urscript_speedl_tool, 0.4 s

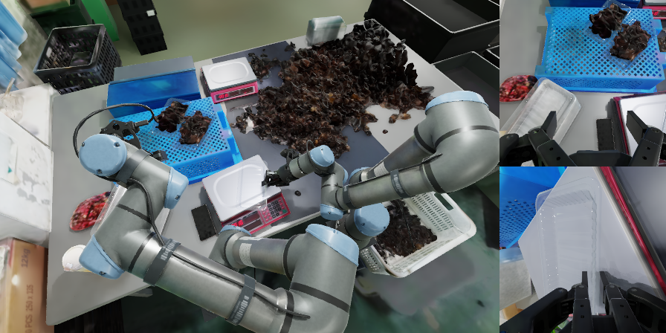R 66 923 455, -63 78 2, 77 63 -3, 17. L -325 618 372, -20 87 46, 93 2 37, 88. Camera 1055, 0 86 51, 100 0 0

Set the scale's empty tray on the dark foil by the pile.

speedl(in_tool([0.000, -0.004, 0.002, 0.00, 0.00, 0.00]), a=5) # right
rq_move(235) # right
speedl(in_tool([0.000, 0.000, 0.000, 0.00, 0.00, 0.00]), a=5) # left
rq_move(0) # left
